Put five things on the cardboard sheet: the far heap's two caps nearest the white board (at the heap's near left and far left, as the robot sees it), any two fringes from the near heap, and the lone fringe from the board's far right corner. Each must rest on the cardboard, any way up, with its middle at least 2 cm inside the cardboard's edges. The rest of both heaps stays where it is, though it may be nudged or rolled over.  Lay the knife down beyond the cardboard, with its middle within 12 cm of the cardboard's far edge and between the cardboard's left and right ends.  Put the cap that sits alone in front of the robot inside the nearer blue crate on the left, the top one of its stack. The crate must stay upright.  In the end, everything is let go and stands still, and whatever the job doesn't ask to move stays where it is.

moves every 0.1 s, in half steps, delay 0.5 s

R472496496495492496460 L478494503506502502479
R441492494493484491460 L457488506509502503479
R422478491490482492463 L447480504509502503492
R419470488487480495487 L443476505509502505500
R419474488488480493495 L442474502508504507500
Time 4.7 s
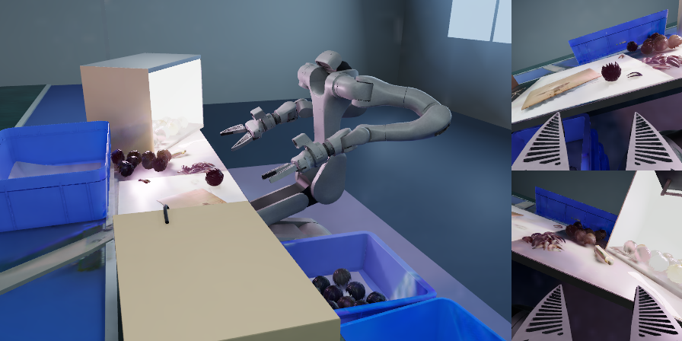C520 R461653775412536469458472586119e618623806 L507657656410532470477524594119e654595649

R417476487489482494500 L442476502511504506500
R443478492492488497500 L462484499505502504500
R446482496493488495500 L462482499505500504500
R436488494490484492500 L454486505509502503500
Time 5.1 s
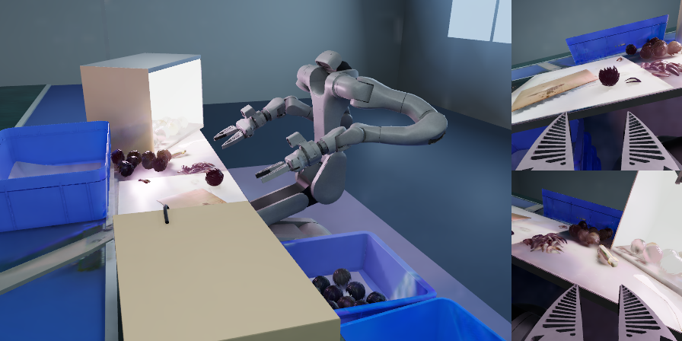C520 R450653774419541457446479582064e600642808 L499656657409533473478517596097e650601646

R427482495492482493500 L446478502509502505500
R448484498495488496500 L462484499505502504500
R455484501494492498500 L469484497503502503500e468500476
R461488497493490495500 L471490502506502502500e468498476
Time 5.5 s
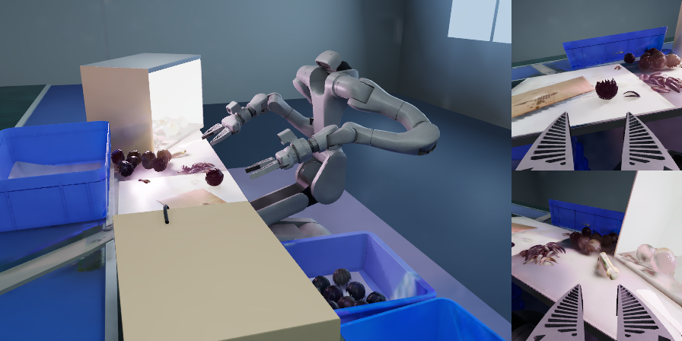C520 R437651773427541445436488576060e571656813 L490653658408532477479510597097e643609643

R460486498495490496500e441486528 L472488501505500504500
R467486499496492499500e454484528 L477490500
R473492503 L481490500504500501500
R479494499498496499500 L485492499
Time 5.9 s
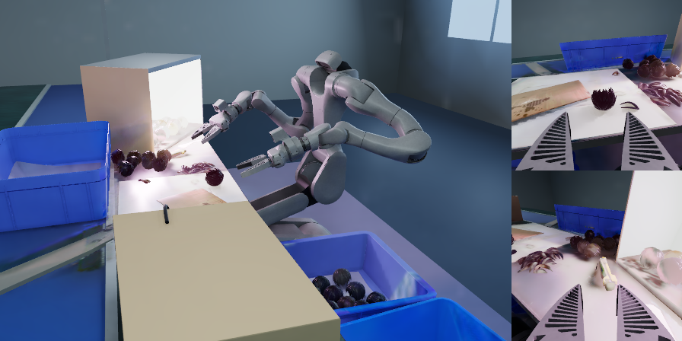C520 R426650771436542436428496569060e550658818 L482650659407531480480504598097e636614639

R485494495499494497500 L488496498
R488492493 L490498498502502501500
R489494494498496499500 L492498499e493490491
R492498493e491490520 L494498500e491490490
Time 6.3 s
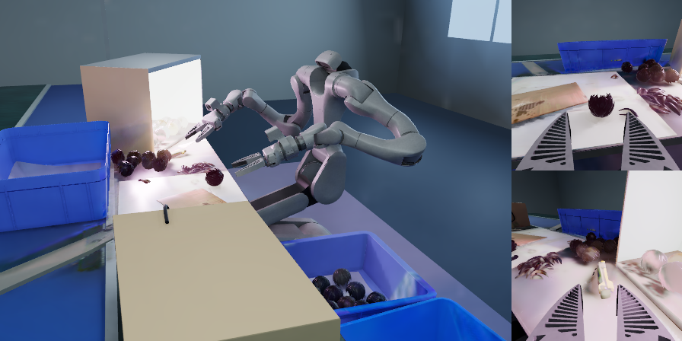C520 R419648771441542431424500565060e540656822 L477649660407531482481500598097e631615636

R492496493496496499500e492488523 L494498500
R494502498 L492498499502500501500
R496502499 L496500501
R499498496
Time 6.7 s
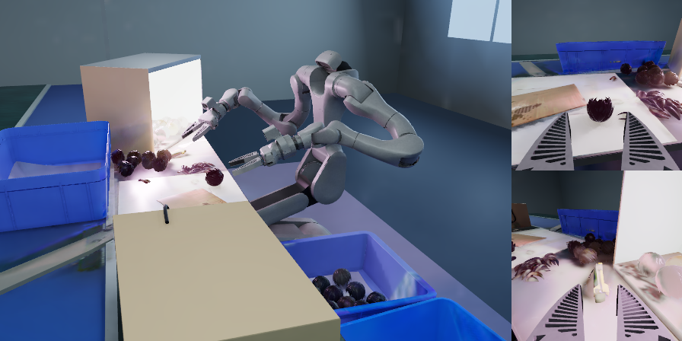C520 R415648771443542429422501563060e536654824 L475648660406530483482499598097e628616635

R500498494
R500498494
R502498494
hold
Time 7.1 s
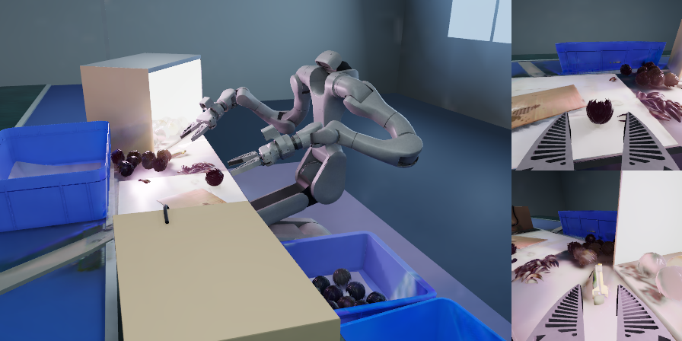C520 R414648771445541428422503562060e534653826 L474648660406530483482498598097e627615633

hold
hold
R484516479500496500493 L477512498
R467534463500496500493 L456524497
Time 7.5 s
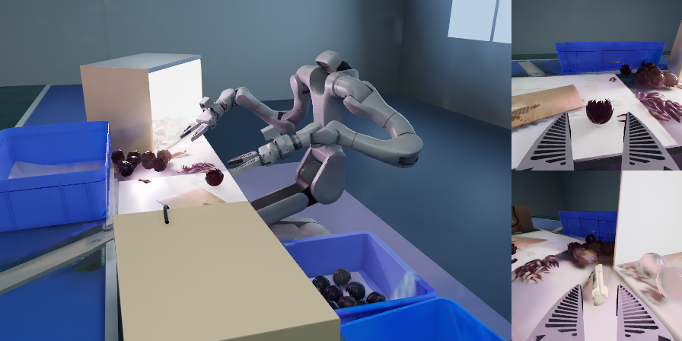C520 R414647771445541428421503562060e533653826 L474648660406530483482498598097e626615633

R456538463502498501500 L445516489
R471520481 L462500488
R484520496 L456502486
R489536500 L444522490
R492540499 L440512483
R497524503500500500460 L463494485499500504460
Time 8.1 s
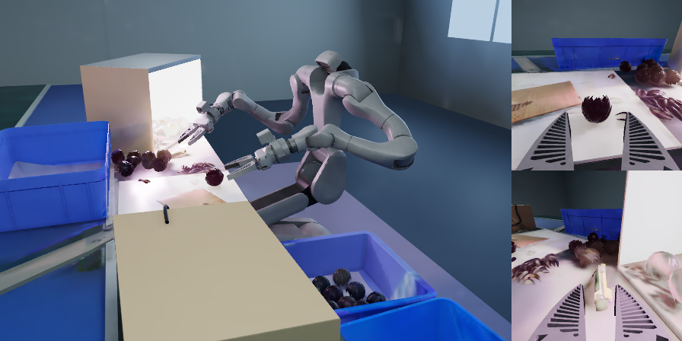C520 R411651766447541426420504560053e532653825 L470652661407532484482497598097e622617632

R499510504500500500460 L488490493499500504460
R499506504501500498465 L499496497499500502460
R501506504501500498465 L500500500500500500460
R501506504501500498465 L501498498500500500460
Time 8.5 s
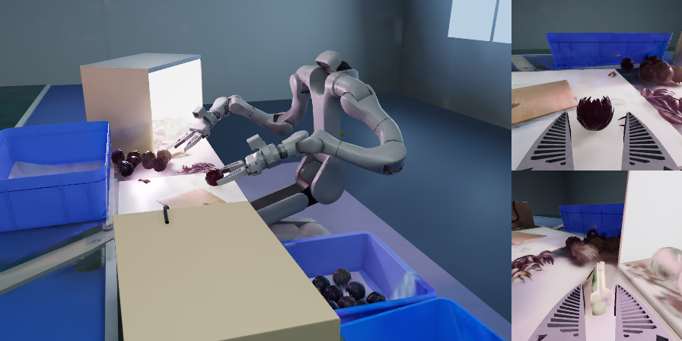C520 R407656762447541426419503559053e530653822 L461657660407532484482497598097e612621630

R501506503 L501500498500500500460
R502470501 L509480499
R501436498 L515458499
R498406499 L520450499
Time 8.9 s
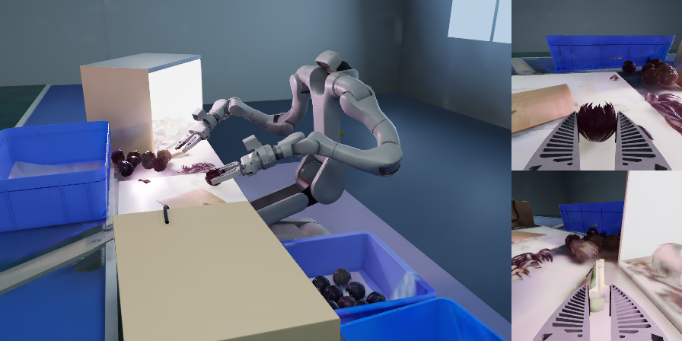C520 R407659762447541425419503559035e531654822 L457657659406530484482497598067e609622629

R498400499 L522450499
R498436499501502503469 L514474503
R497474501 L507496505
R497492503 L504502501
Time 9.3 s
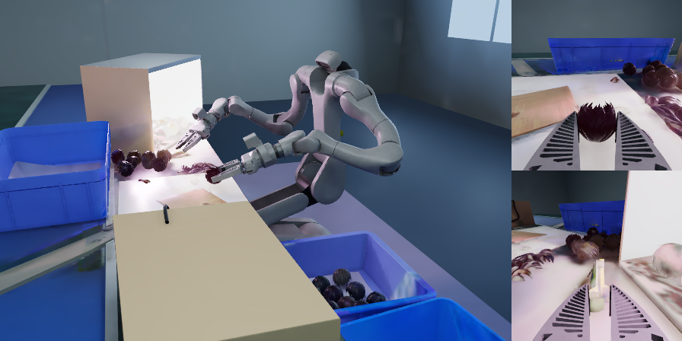C520 R407656762448542425419504559035e529653822 L457653658406530484482497598067e610621629

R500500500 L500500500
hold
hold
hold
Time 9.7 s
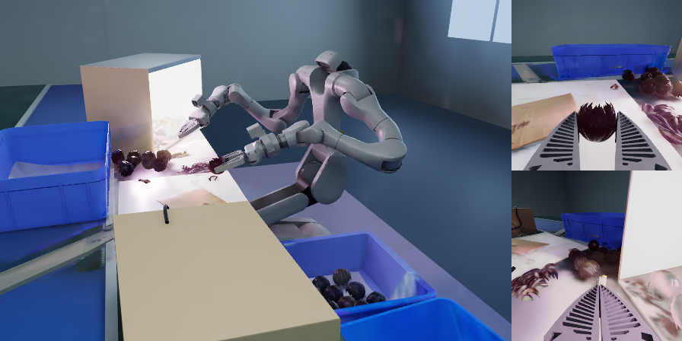C520 R407643761448542426419503559000e523650824 L460645657406530484482497598067e612618628

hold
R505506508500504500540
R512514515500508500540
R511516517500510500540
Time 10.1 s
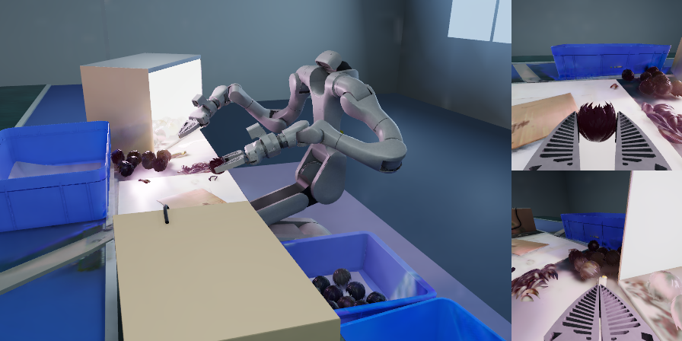C520 R408642761447542426419503559000e523650823 L460645658406530484482497598067e612617628

R510514512500508500527
R509512512500506500516
R507510511501506498505
R505508510
R504508512500506500500
R504508512500506500500
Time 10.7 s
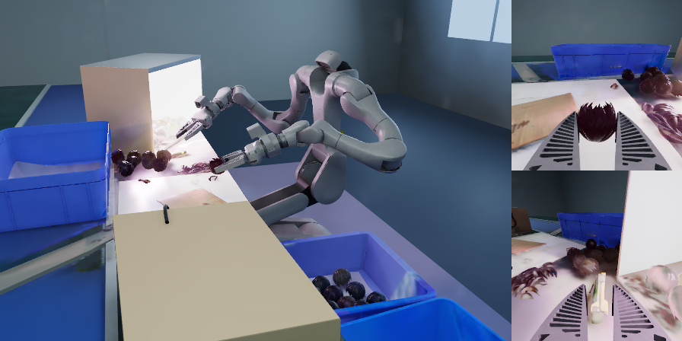C520 R410644762444541428422503562050e527652823 L460645658406530484482497598066e612617628

R505506508
R501504509
R497502508
R496498505
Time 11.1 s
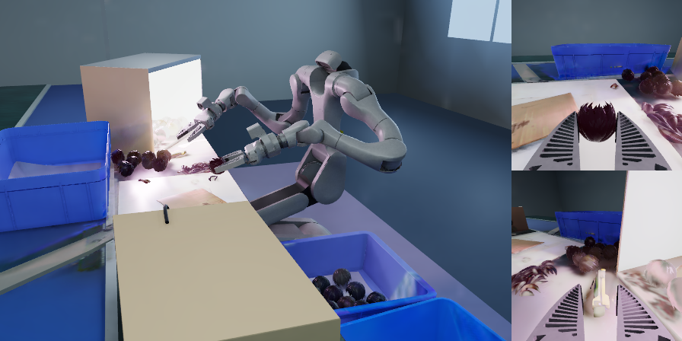C520 R411646763442542430424503564060e530654822 L460645658406530484482497598066e612617628

R496498505
R496498505
R496498505
R499498504
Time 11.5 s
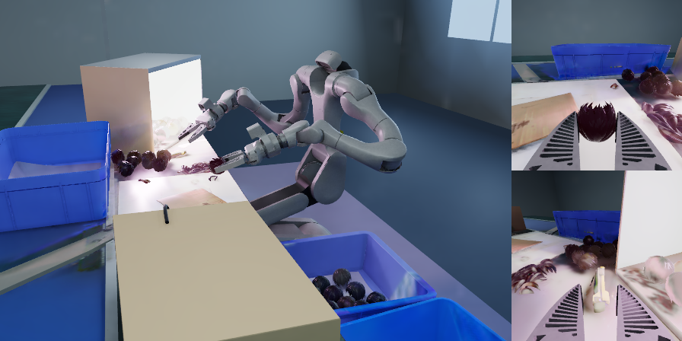C520 R412647764441542431425503566060e533654821 L460645658406530484482497598066e612617628

hold
hold
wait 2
R483518481499500502493
R468536465499500502493
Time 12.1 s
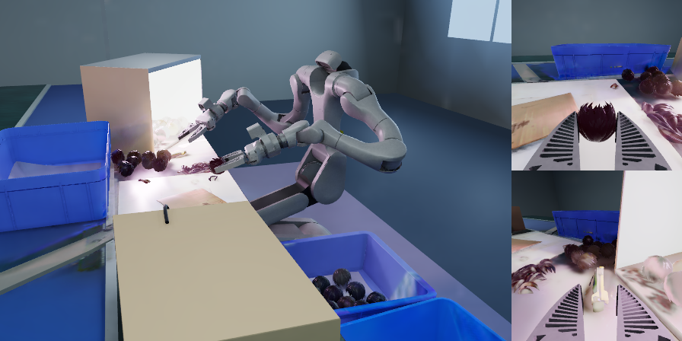C520 R412647765441542431425503566060e533654821 L460645658406530484482497598066e612617628

R464542451
R474544467
R486550480
R498534489500500500460
R505516493501498498460
R504506495501498498465
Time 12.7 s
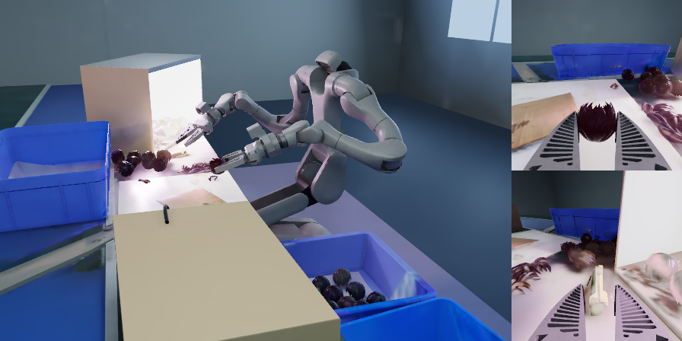C520 R408652761440542432426503567053e533655819 L460645658406530484482497598066e612617628

R505506493500498500465
R503506492498500499465
R503470491
R505434491
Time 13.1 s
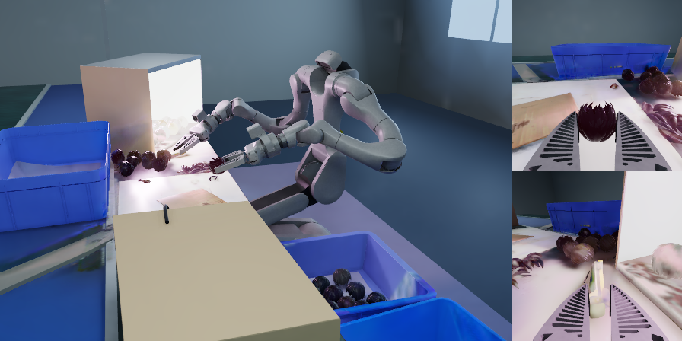C520 R405659758440541432426503567036e533656816 L460645658406530484482497598066e612617628

R503408491
R501402492
R500438494
R499474497
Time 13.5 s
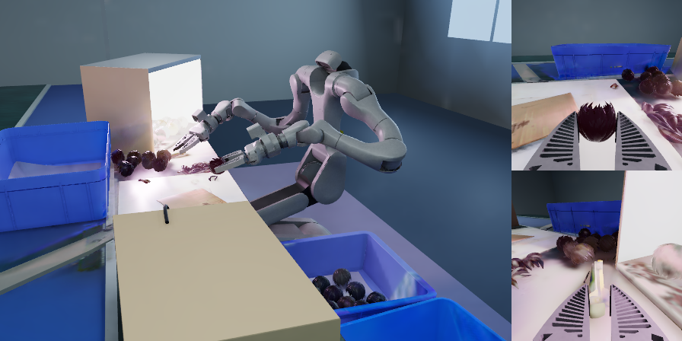C520 R405659758440541432426503567036e533656816 L460645658406530484482497598066e612617628

R503494499
R503494497
R503496497
hold
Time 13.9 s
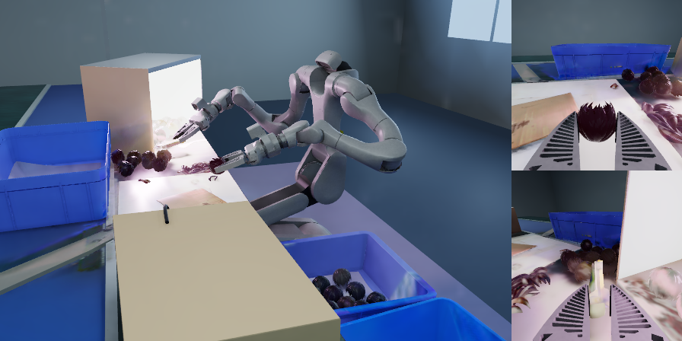C520 R406644757440542432426503567036e525654817 L460645658406530484482497598066e612617628

hold
hold
hold
R500498477500498500490 L527504484501498496490
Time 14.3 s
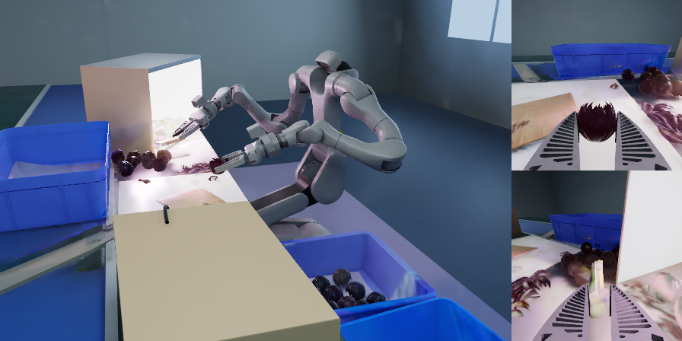C520 R405642757440541432426503567036e524653817 L460645658406530484482497598066e612617628

R501496456 L553510470503496492490
R503498444500498500490 L568528476504496489490
R499498468 L546528491503498491490
R499500468502498501490 L545524488503498491490
R500502453 L556512474503496492490
R501500445 L568524471504496489490
R498498463 L548524483505498491490
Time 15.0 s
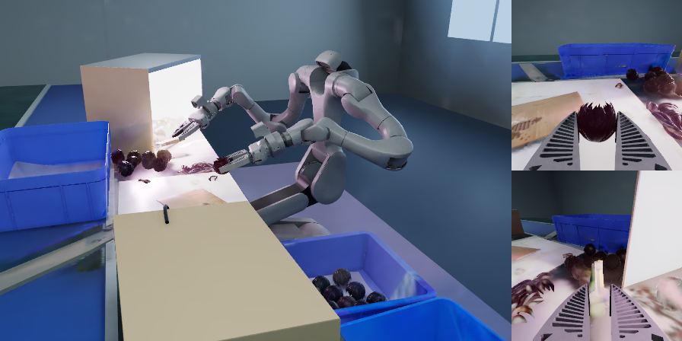C520 R406641751441541431425503566036e522653815 L466644653407532482480498598066e619615629

R498498465500498500490 L547522483505496493490
R500500453e485496484 L557516472503496492490
R498500446 L567520469504496489490
R501500462 L549520482503496491490
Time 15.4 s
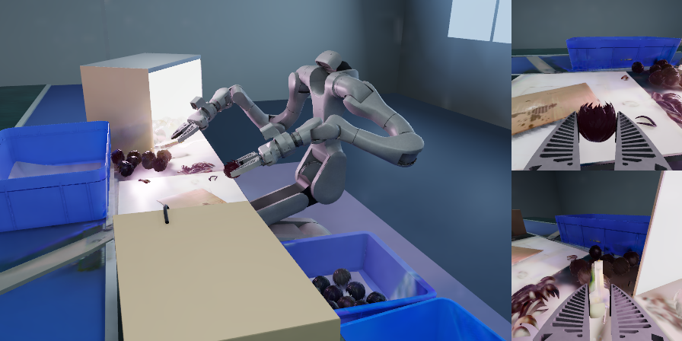C520 R406641742442541430424503565036e520653811 L476646648409537480478498597066e630613634

R501498462500498500490 L547518481503496492490
R501502451 L557512472503496492490
R498502446501498498490 L567520469504494489490e551466542
R498502465 L547518481503496492490e535470527
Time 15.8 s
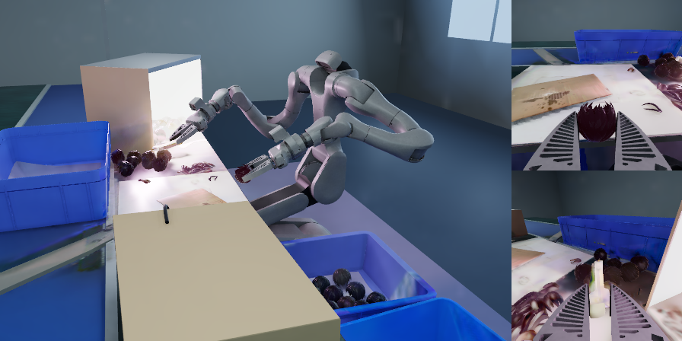C520 R406640734442541430424503564036e518653807 L487648642412542479475497597066e640611641

R495500466 L547516481503498492490
R496504452502498501490 L558510470503496492490
R499502444 L567518467503494491490
R496498464 L546516478503496492490
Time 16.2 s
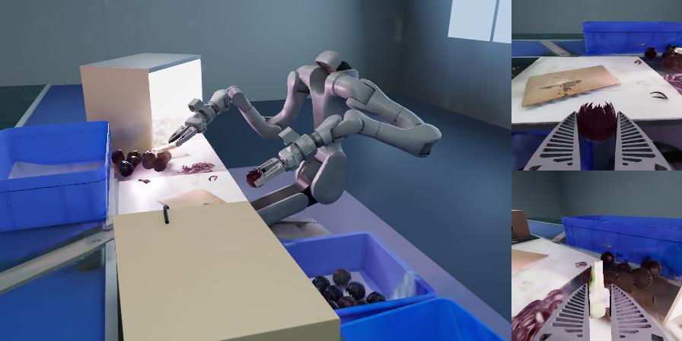C520 R407640725443541429422503563036e516653802 L497650637415547476472498596066e649607648

R496498463500498500490 L547514476503496492490
R495504454 L558514468503494491490
R494502445 L568518465504494489490
R496500463 L548514479503496492490
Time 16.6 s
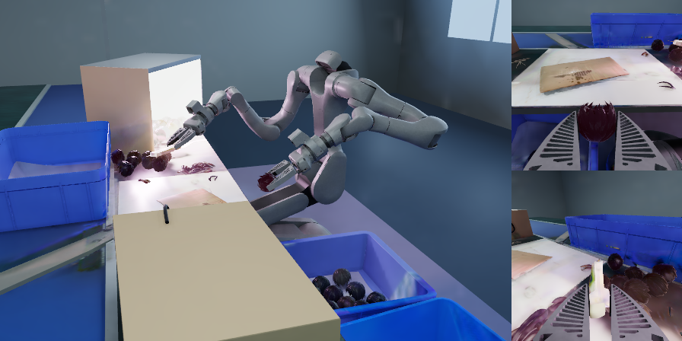C520 R407640717445542428422503562036e514652798 L506652632417551476470498596066e655602654

R496498463499498502490e491494488 L549520477503496492490
R494502451e488492485 L559522472502496490490
R496502441500496500490 L569526467502494488490
R498498459 L548518479503496491490
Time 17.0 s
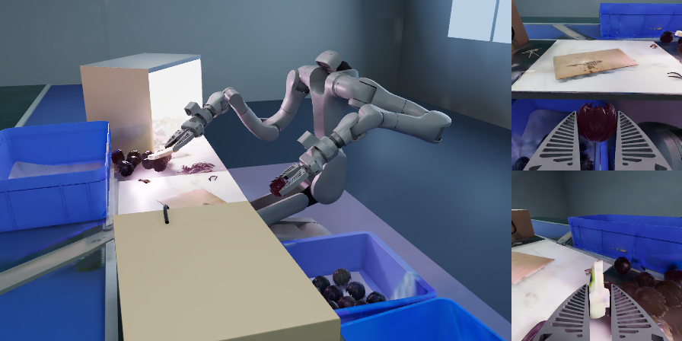C520 R406641707446542427421503561036e512651792 L518654626422557474467498594066e661598661

R497498461 L547524481503496491490e506506519
R497502448499498502490 L557532484505498487490e505508521
R496500441 L564534476503496486490
R495498462501498503490 L543524481502498490490
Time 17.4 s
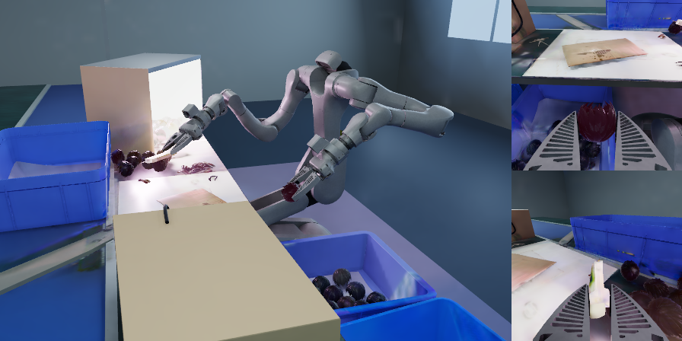C520 R405641699446542427420503560036e511650788 L528657622426562473465498594066e664594667

R495498460 L545530488504498489490
R494502451502498501490 L555540490505500487490e502492505
R496502441 L561546490505500485490e503492503
R495498462499498502490 L541532493504498489490
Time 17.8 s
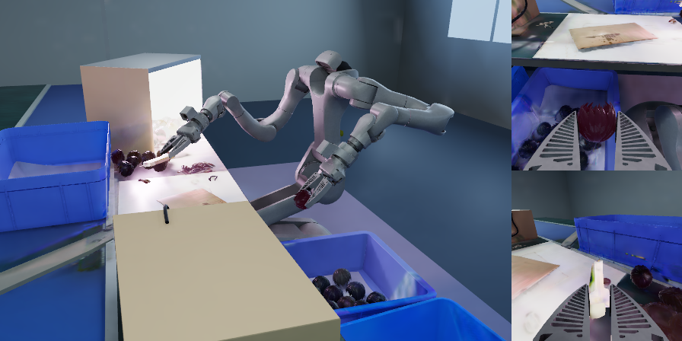C520 R405642690448542426419504559036e510648783 L538662618431568474463498593066e666593670

R497498461 L541534493504498489490
R497502450 L551544495505500485490
R496500441501496503490 L560550494506500483490
R495498460 L540534495504500489490e498500495
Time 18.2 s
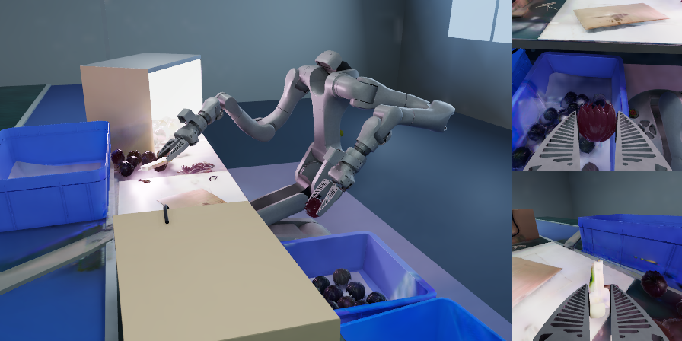C520 R404642681449542425419504558036e508646778 L548669616437574476463499593066e667590671

R495498462 L540532495502500488490e498504493
R497502450 L548542496505500485490
R498500442500498500490 L557548495506500483490
R498498459 L540532495504500489490
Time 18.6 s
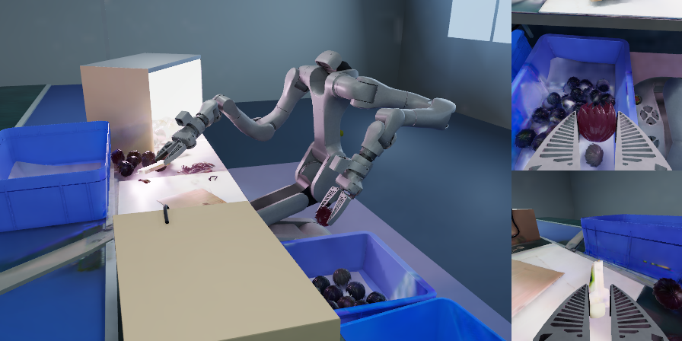C520 R403643673449542425418504557036e508644773 L556675615444579478462499592066e667588671

R497498461499498502490 L540532495504500489490
R495502449 L549544494504500484490e493502485
R496502441501496503490 L555548494504500482490e492504482
R498498459 L536530496504500489490
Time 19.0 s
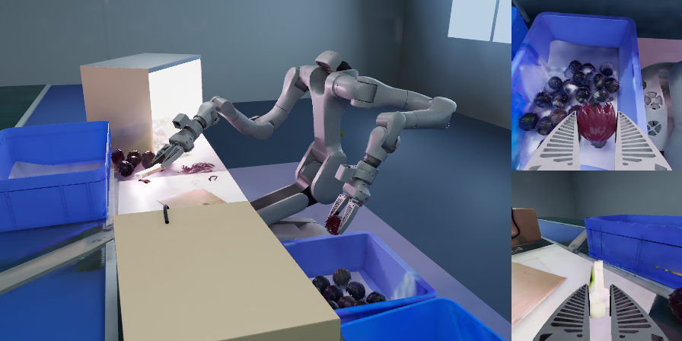C520 R402643663451542424417504556036e506641768 L566684614453586481462500592066e666586668

R497496461 L534532495503500491490
R497500450 L546548495505500487490
R498500442501496503490 L551554495505502485490
R498498459 L532534494503502491490e492512487
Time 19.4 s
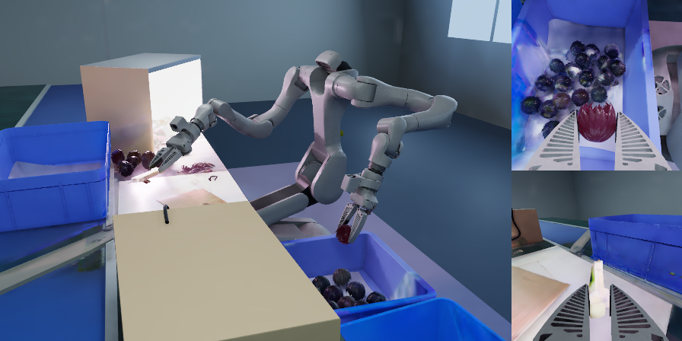C520 R401644654452542423416504555036e506637763 L575692613462591484462501592066e665585665

R497500461 L520538497503500492490e493526491
R499508451 L517558500503498492490
R499510442 L518566496501500492490
R502504460501498503490 L509540493
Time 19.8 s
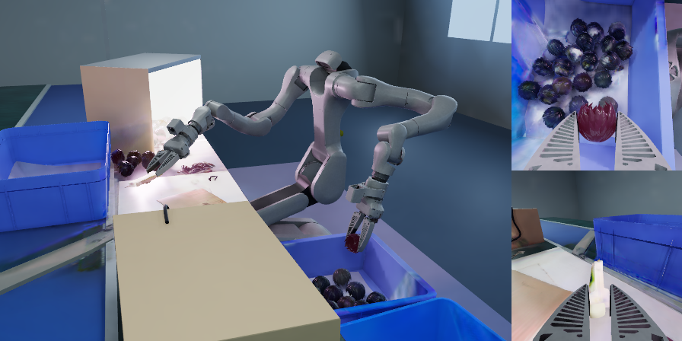C520 R400644645453542422416504553035e504633758 L584701613470594487462501592066e663585661

R502510465e491478490 L505540493499500497490
R500524460e493474485 L505560498499500496490
R495526460 L503564497502500494490
R501516467 L498542493
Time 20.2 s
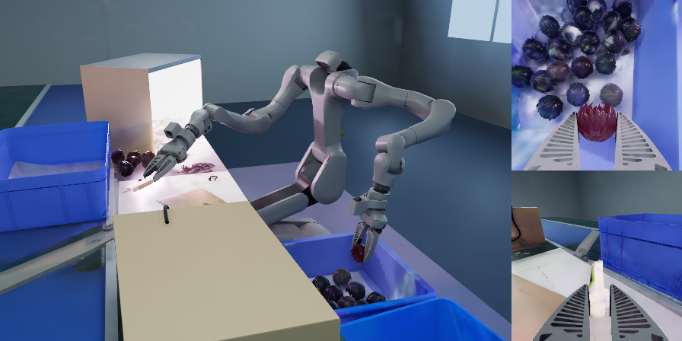C520 R399646637454542422415504553035e504628753 L589711613476597490462500592066e661589658

R505514474 L499534491
R503520480 L502536494499502497490
R502520482 L502532494
R501514485e492486497 L499524491
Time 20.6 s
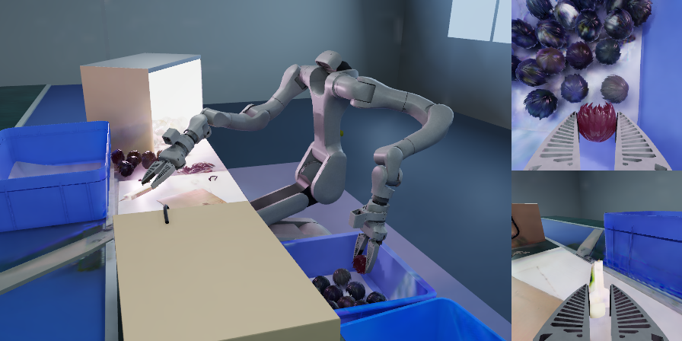C520 R399650629454542422415503552035e503623749 L591723614480598491462501592066e658593655

R502510488e492490499 L500520494498500499490
R491506497 L500516494
R498508495 L499512496
R503506492 L499510496499500497490
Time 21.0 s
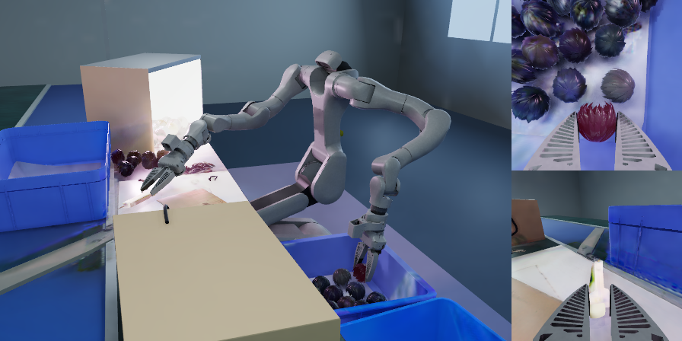C520 R399654625454542422415504552035e503618745 L592731615482598492462500593066e656597652

R503506492 L499510496
R503504491 L499510496
R505504491 L501510496
R505504491e496494501 L499508496
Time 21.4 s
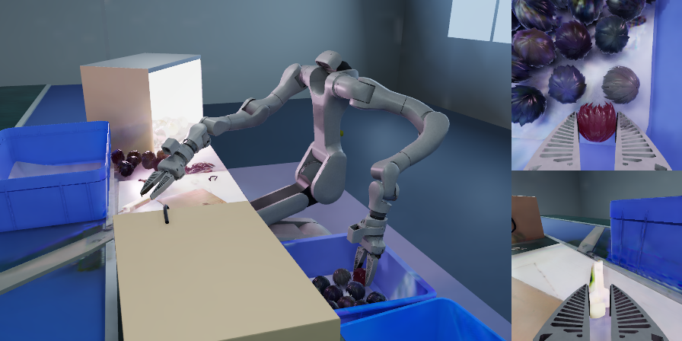C520 R399656623454542422415503552035e502616744 L592735615483598492462501593066e654600651

R504502495500498500523 L499504496500500500530
R492498505501500503523 L500500494500500500530
R497500501501500503521 L499500496500500500526
L499500497500500500506
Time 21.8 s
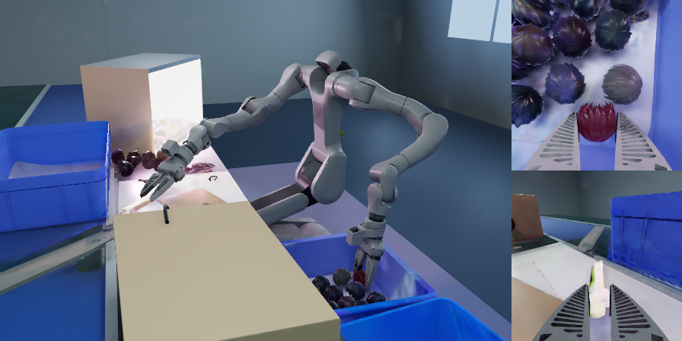C520 R399658622454542422415503552035e503614743 L592737615484598492462501593066e653601650

R503504499
hold
hold
hold
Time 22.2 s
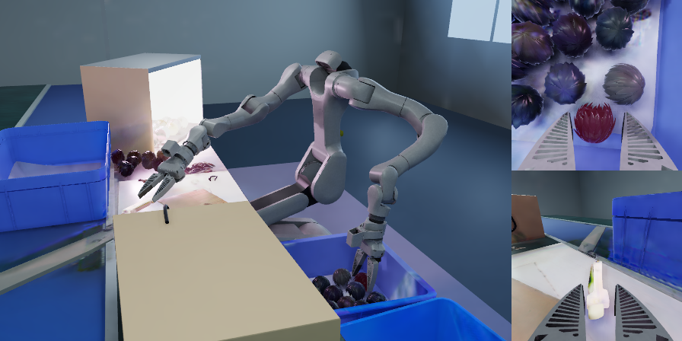C520 R399658622454541421415504552055e502614743 L592738614484598492462501593092e653601650

hold
hold
hold
R507500511500498500495
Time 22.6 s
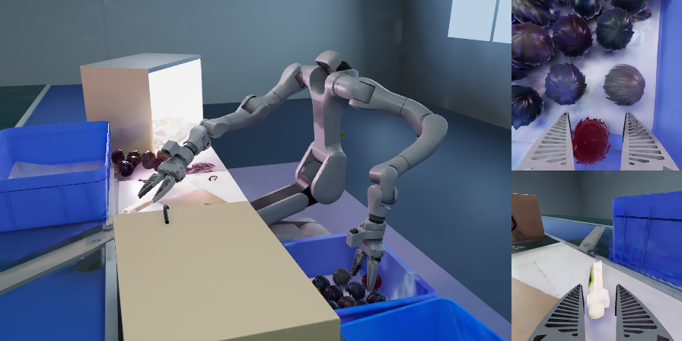C520 R400658622454542422415503552056e502614744 L592738614484598492462501593094e653602650

R512500519500498500495
R511514529503498499490
R508514520503498499494
R505512515
R508508513
R507508515
R505508515
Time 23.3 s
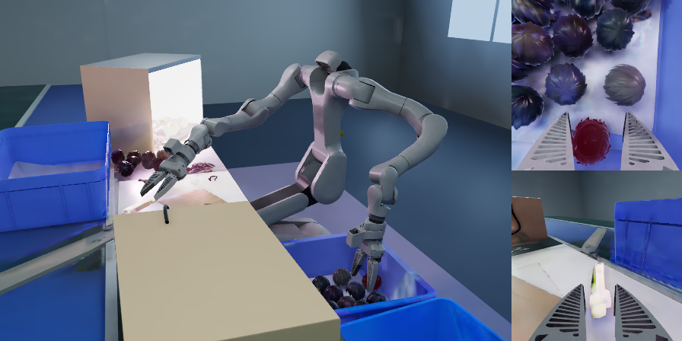C520 R401656623455540421414503551050e502619747 L592738614484598492462501593094e653602649

R506508513
R506508513501498498500e491512520
R504508512e489510519
R493502512500500500495
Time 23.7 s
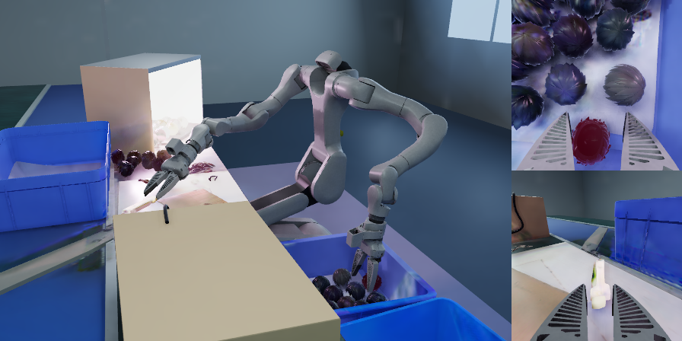C520 R403657625455541420413502550045e502624751 L592738614484598492462501593094e653602649

R496498505500500500495
R500500500501500498490
R503500499499500497490
R502500501501500498490
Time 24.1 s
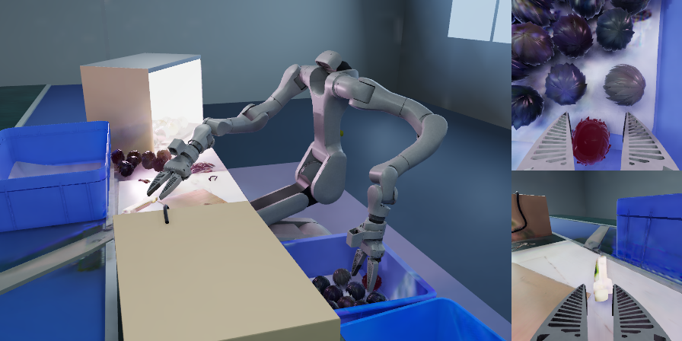C520 R405658627456541420413503549045e501627754 L592738614484598492462501593094e653602649

R499502502501500498490
R499502502500500500490
R500500500500500500490
R500498500500500500490
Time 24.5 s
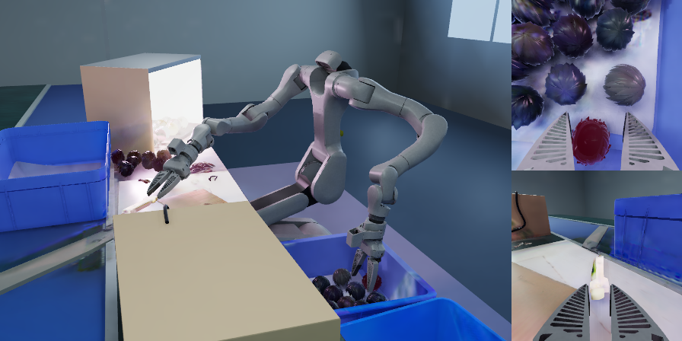C520 R404658628456541420413502549034e501627755 L592738614484598492462501593094e653602649

R500498500500500500495
R500500500500500500495
R500500500500500500495
R500500500500500500505
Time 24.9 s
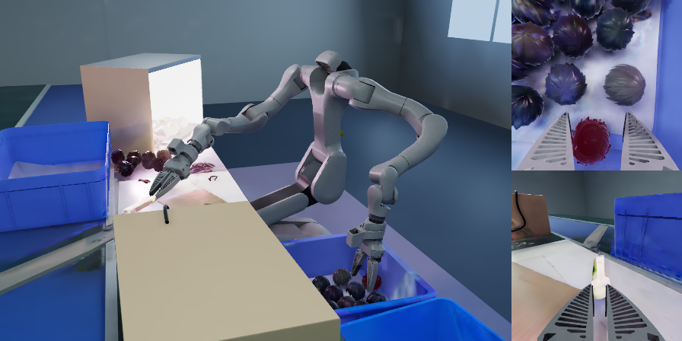C520 R404658628456542420413503549020e500627755 L592738614484598492462501593094e653602649

hold
hold
R497500486
R492500476
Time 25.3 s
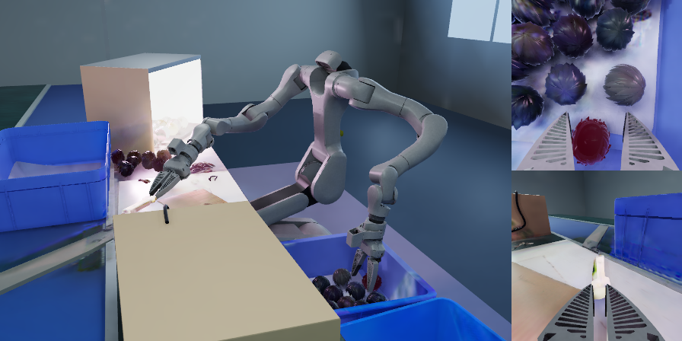C520 R404658628456541420413503549020e500626755 L592738614484598492462501593094e653602649

R495498479
R500498481
R503498480500496500500
R503498480
R500498487
R503498491
R505498491501498503500
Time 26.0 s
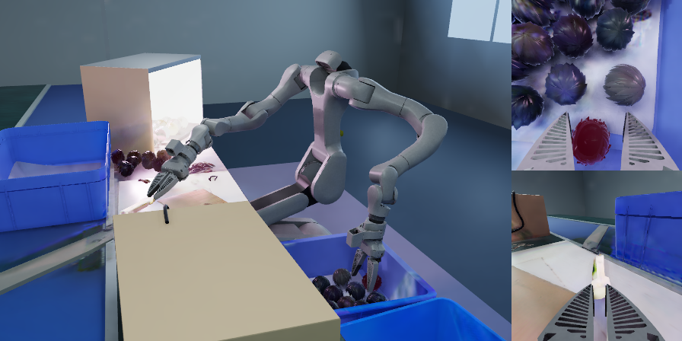C520 R403658625456542420413503549020e500623751 L592738614484598492462501593094e653602649

R506498489
R506498489499496502500
R506498489e496494501
R501498496501498503526
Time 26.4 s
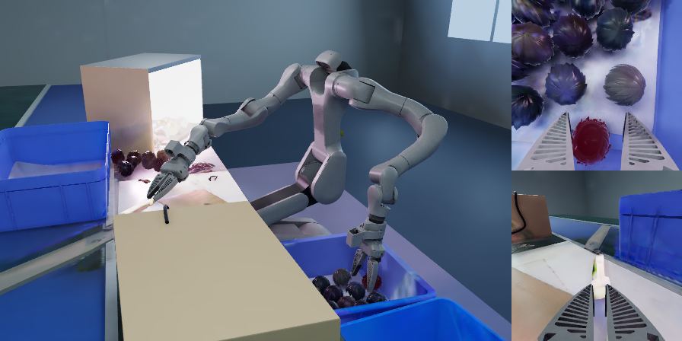C520 R403658622458542419412504548020e501619748 L592738614484598492462501593094e653602649

R492498504501500503526
R495500502500502500515
hold
hold
